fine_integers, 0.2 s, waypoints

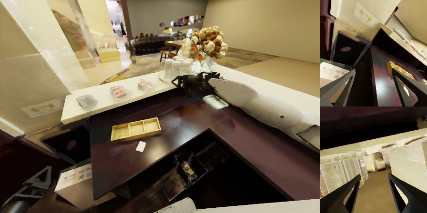R 663 -224 340, 85 38 -36, -31 92 23, 69. L 412 477 148, 98 -4 -20, 8 -82 56, 89. Base. Head -17 42. Camera 170 42 618, 71 -22 -67, -30 -95 0
66254,-22383,33997,-1700,19604,4386,6863,41206,47686,14848,20763,6112,16672,8895,0,0,0,-2995,7299

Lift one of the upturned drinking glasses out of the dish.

66428,-24391,34232,-2625,19651,3960,7098,41201,47703,14850,20753,6117,16686,8895,2,5,3,-2992,7304
